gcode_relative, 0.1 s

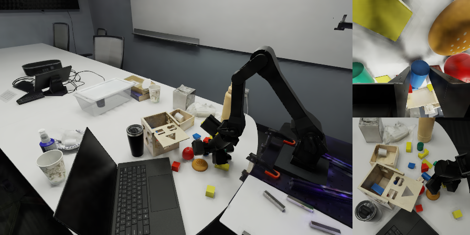R 343 11 27, 48 -18 -86, 57 81 15, 27. Camera 58 607 618, 52 -67 -53, -78 -63 2

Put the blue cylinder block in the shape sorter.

G91 G1 X7.4 Y2.9 Z17.4 A2.2 B-0.7 C-2.8 S19.7
